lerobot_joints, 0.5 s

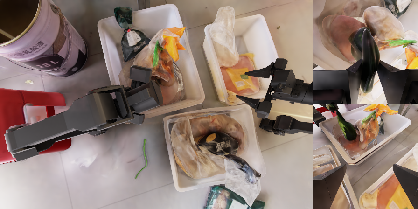R joints 0 71 75 -44 0 -1, 153 -128 287, 32 69 -65, 91 -42 1, 86. L joints -24 69 77 -72 -18 -143, 137 219 247, 42 -29 -86, 86 -16 48, 20. Camera 38 197 723, 11 -4 -99, 0 -100 4
{"right_j1.pos": 0.0, "right_j2.pos": 70.9, "right_j3.pos": 75.1, "right_j4.pos": -44.5, "right_j5.pos": -0.3, "right_j6.pos": -1.0, "right_grip.pos": 100, "left_j1.pos": -24.1, "left_j2.pos": 69.4, "left_j3.pos": 77.3, "left_j4.pos": -72.1, "left_j5.pos": -17.9, "left_j6.pos": -143.2, "left_grip.pos": 23}

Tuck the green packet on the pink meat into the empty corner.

{"right_j1.pos": 0.0, "right_j2.pos": 70.9, "right_j3.pos": 75.1, "right_j4.pos": -44.5, "right_j5.pos": -0.3, "right_j6.pos": -1.0, "right_grip.pos": 100, "left_j1.pos": -21.8, "left_j2.pos": 65.2, "left_j3.pos": 80.0, "left_j4.pos": -74.4, "left_j5.pos": -14.9, "left_j6.pos": -140.3, "left_grip.pos": 0}
